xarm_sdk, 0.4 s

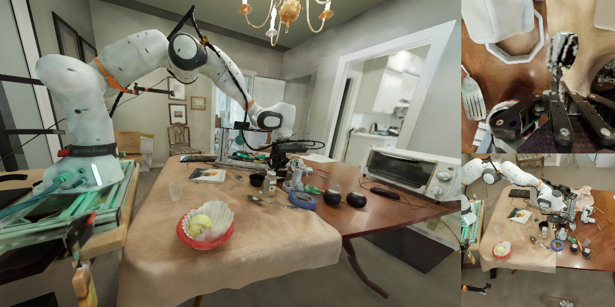R 736 -140 61, 6 9 -99, -96 28 -4, 10. Camera 188 -659 323, 46 86 -24, 89 -46 6
arm.set_servo_cartesian([736.5, -140.2, 60.6, -178.0, 6.0, -106.0])
arm.set_gripper_position(95)

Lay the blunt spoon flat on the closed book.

arm.set_servo_cartesian([632.6, -80.2, 146.4, -180.3, 6.3, -97.9])
arm.set_gripper_position(1)
